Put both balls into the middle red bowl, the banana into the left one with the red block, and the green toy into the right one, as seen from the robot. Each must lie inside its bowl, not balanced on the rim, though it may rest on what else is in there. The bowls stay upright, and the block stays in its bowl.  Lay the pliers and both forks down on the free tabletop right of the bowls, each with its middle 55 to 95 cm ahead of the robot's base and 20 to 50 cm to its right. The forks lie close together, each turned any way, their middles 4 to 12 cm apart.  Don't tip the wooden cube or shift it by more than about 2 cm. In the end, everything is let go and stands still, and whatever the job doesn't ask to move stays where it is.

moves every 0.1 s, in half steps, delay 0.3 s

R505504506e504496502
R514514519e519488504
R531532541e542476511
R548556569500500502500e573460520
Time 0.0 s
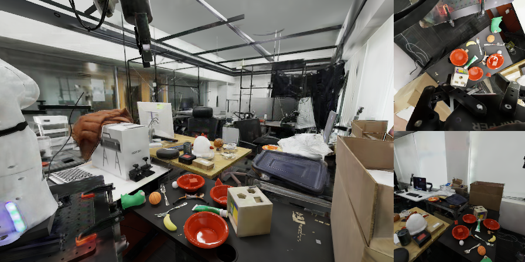C511 R468474371511599506467498595088e351421319

R561582598499502506500e602448533
R569610625499502508500e632440549
R569636647497502508500e655438569
R561662664497502510500e671446589
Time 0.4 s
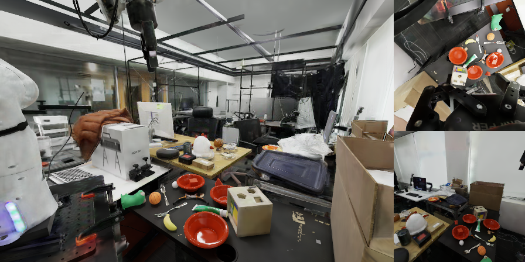C511 R472479376512599506466498594088e356418320

R546688674497502510500e682458610
R529710680497504510500e684476632
R517654629497504508500e635490605
R500666627497504508500e630506618
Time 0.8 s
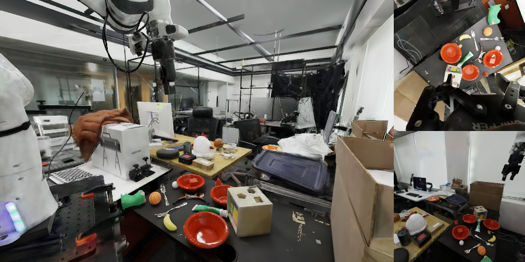C511 R480495393510599506466498594088e372411326

R484680629499504506500e626524633
R461712639499504506500e630542652
R466666607499504506500e600540621
R451684596499504508500e596556634
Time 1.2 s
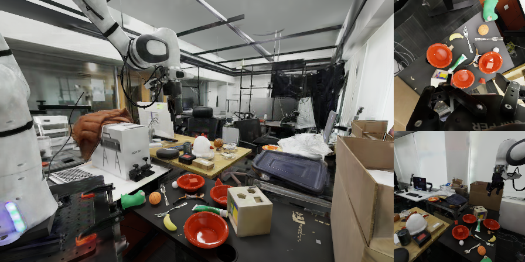C511 R482526416506600503465499594088e396409344

R441690585499506506500e585572641
R424708575498506504500e574588653
R408718563496506504500e564604658
R404710545496506504500e549610649
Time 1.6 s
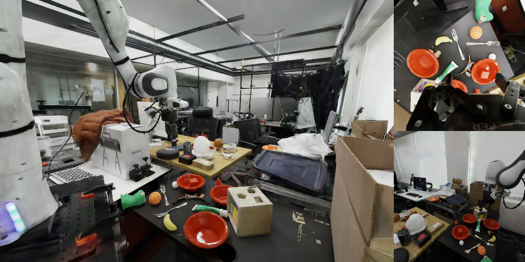C511 R473554431503600503465499594088e410414363

R415686530496506502500e535610633
R430652518496506500500e522598608
R449614512e511580581
R471574509e504554554
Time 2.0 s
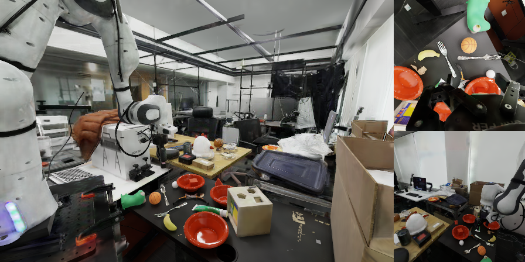C511 R457584438500600501465499594088e419426382

R493538509e501530528
R507512509
R513500509
R513494509
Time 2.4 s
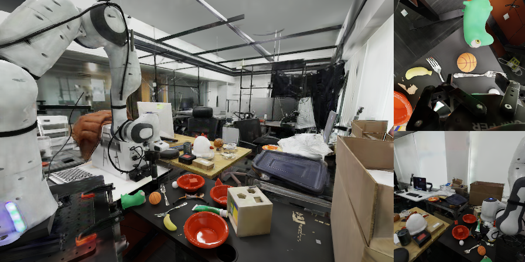C511 R447602439499600500466500594088e421438395

R509496507
R507496505
R504498504
hold
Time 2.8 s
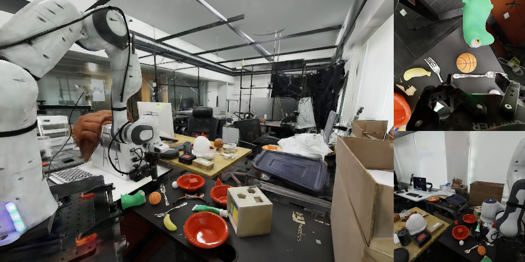C511 R447603439500600500467500594088e422439396

hold
hold
hold
hold
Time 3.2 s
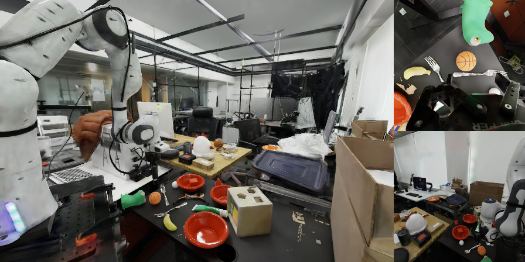C511 R448603440500600500468500595088e422439396

hold
R500520496
R499540494
R497564492
R499584494
R500592498
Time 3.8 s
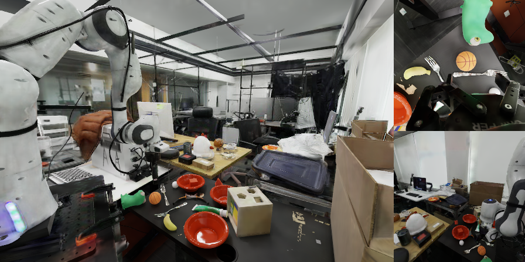C511 R448603440500600500468500595088e422440397

R502590502
R505572506
R505560507
R505548509
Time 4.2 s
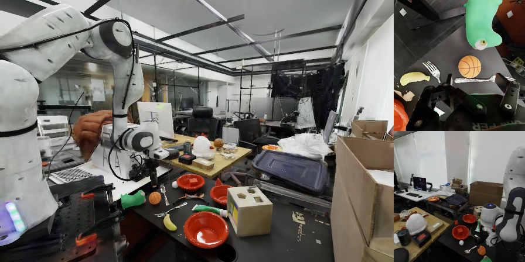C511 R447613438500600499468501595088e424447400

R505542507
R505532507
R503528506
R503526506
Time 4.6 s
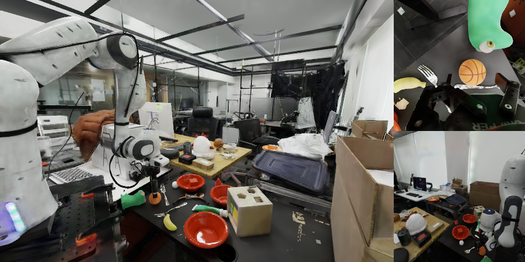C511 R447621438500600499467501595088e426454404

R502526504
R502524504
R502524504
R502522504
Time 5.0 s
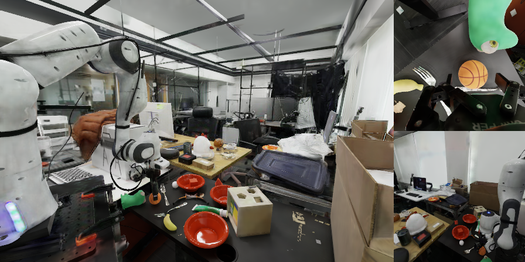C511 R447624438500600499467501594088e426458405

R502518504
R502514504
R502510504
R502506502
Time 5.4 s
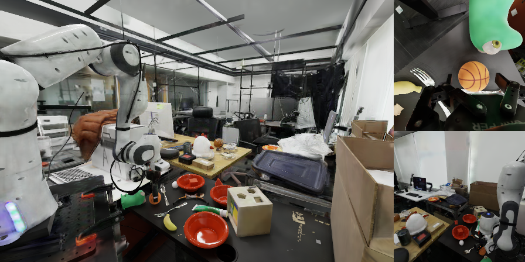C511 R447627438500600499467501594088e427460406

R500506502502500500460
R500506500502500502460
R500504500502500502460
R500502500502500502460
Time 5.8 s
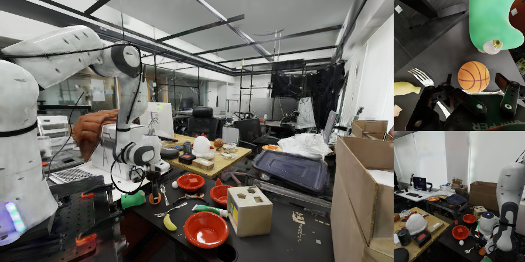C511 R448627438500600499467501594086e427461407

R500500502502500502460
R496500502500500502460
R496500502500500502460
R496500502500498500460
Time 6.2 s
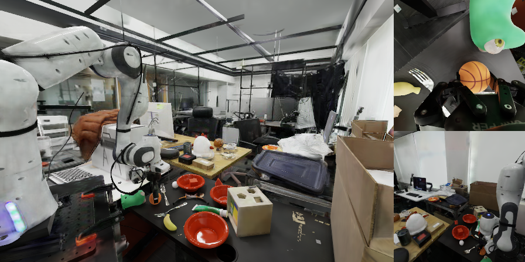C511 R448628438501600500468501595055e427461407

R496500500500498500460
hold
hold
hold
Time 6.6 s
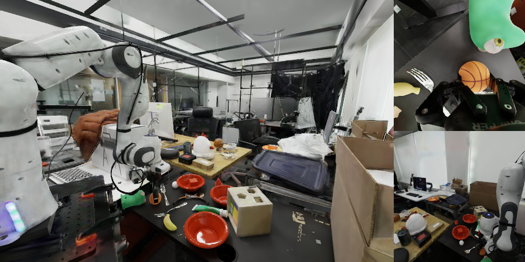C511 R448628438500600500468500595053e428461406

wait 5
R500482498
R500462498
R502434500
R506406497
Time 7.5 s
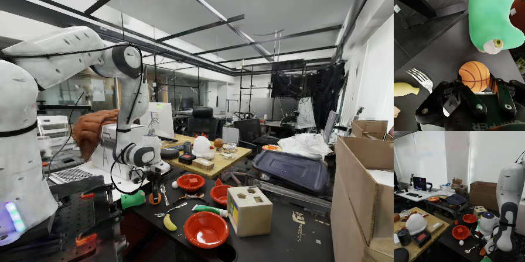C511 R448628439500600500467500594053e428461406

R520390496
R531382490496504502490
R555396486496506502490
R574414481496506502490
R588440480496506502490
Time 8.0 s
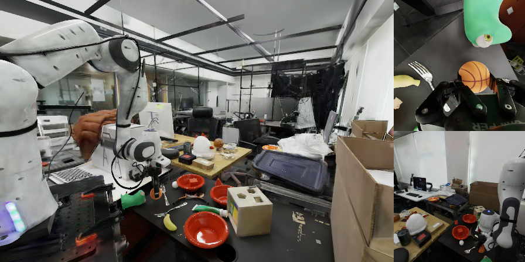C511 R449620441501600502467499594053e427455404

R592462481496506502490
R595478489496506502490
R594486497496506504490
R595490503496506504490
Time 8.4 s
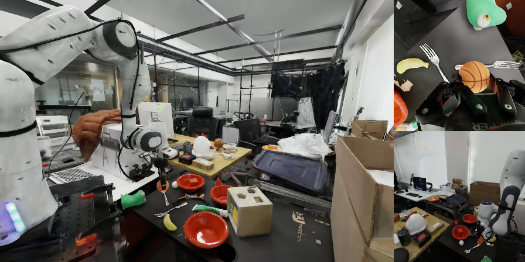C511 R460610440502600502470499595053e429447397

R595494507498506504490
R598500509498506504490
R598502509498506504490
R600504509498506502490
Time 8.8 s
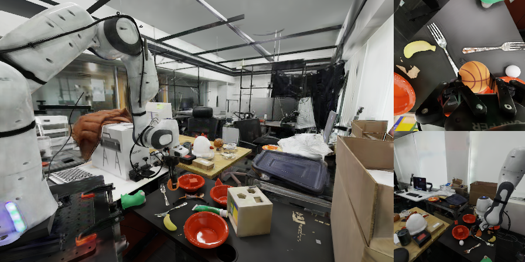C511 R474608439502600501472500596053e435448393

R600504509498508502490
R600504511498508504490
R602504511498506504490
R602502511498506504490
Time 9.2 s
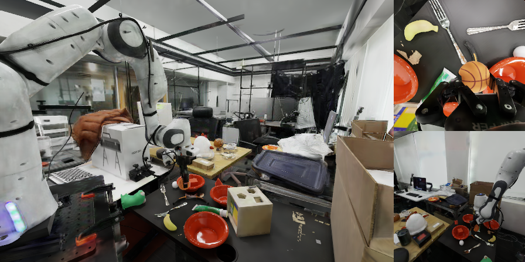C511 R487607439502600501475500597053e440450391

R602502511500506504490
R602504513500508504490
R602504513500508504490
R602504515500508504490
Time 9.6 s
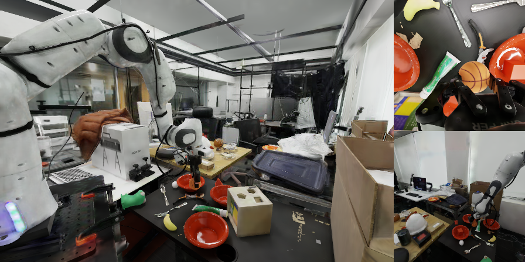C511 R501608440502600500478500597053e445455389

R603504517500508504490
R603504517500508504490
R603504517501508506490
R605506516503508506490
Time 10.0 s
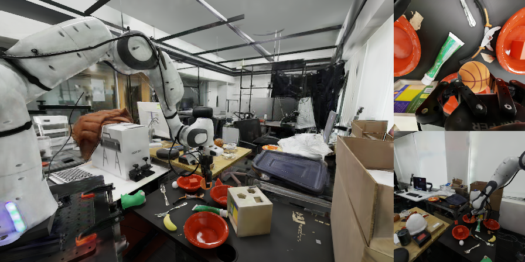C511 R516607440502600500481501598053e449461387

R605508518503508506490
R599526519502508504490
R591542520504508504490
R563540521504506504490
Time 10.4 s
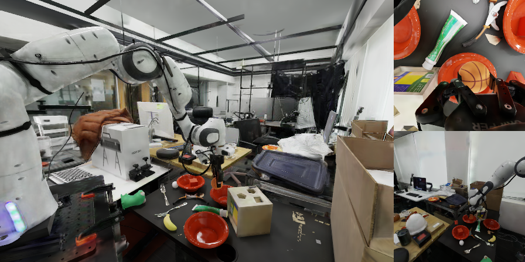C511 R532607440502600498484502599053e454471386

R544550519504504504490
R528552519
R520540518
R516534516
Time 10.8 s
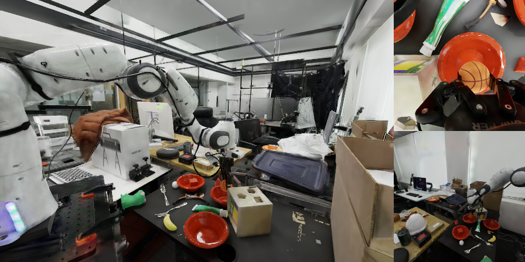C511 R543612440502600498487502599053e457484385

R512528513
R509518511
R507514511504502504490
R505512509504502504490
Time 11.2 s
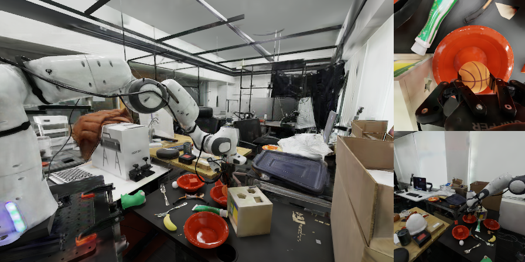C511 R545619441502600498487502599052e457494385

R505512509503502506490
R503510508503502506490
R505510509503502506490
R503510510
